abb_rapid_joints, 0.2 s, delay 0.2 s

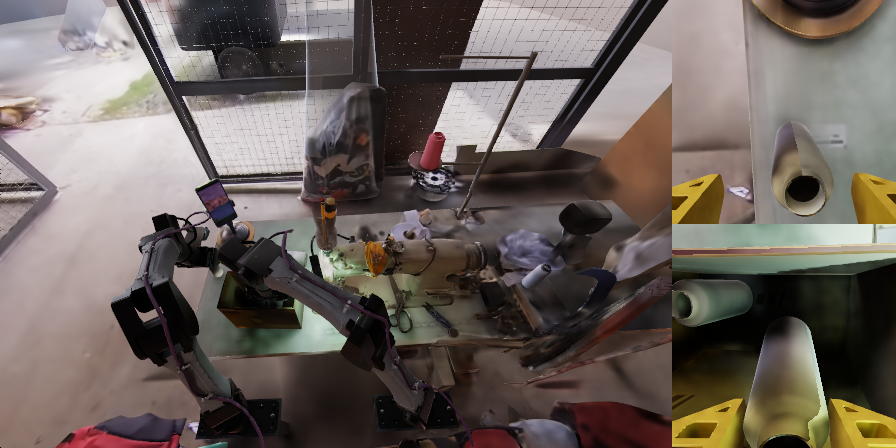R joints 57 125 132 -85 8 60, 261 140 531, 22 10 -97, -4 -99 -11, 36. L joints 26 113 93 -49 11 24, 425 401 451, 39 -1 -92, -1 -100 1, 62. Camera -59 -34 1196, 64 -1 -77, -3 -100 -2
T_ROB_R: MoveAbsJ [57.2,124.7,131.7,-85.4,7.6,59.9], vmax, fine, tool0;
T_ROB_R: g_MoveTo 35.9;
T_ROB_L: MoveAbsJ [25.5,113.1,93.1,-49.2,10.8,24.1], vmax, fine, tool0;
T_ROB_L: g_MoveTo 61.9;

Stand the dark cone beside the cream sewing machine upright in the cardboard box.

T_ROB_R: MoveAbsJ [56.9,129.0,129.5,-85.9,6.9,59.2], vmax, fine, tool0;
T_ROB_R: g_MoveTo 0.0;
T_ROB_L: MoveAbsJ [24.6,113.8,91.6,-46.5,10.2,23.3], vmax, fine, tool0;
T_ROB_L: g_MoveTo 62.9;
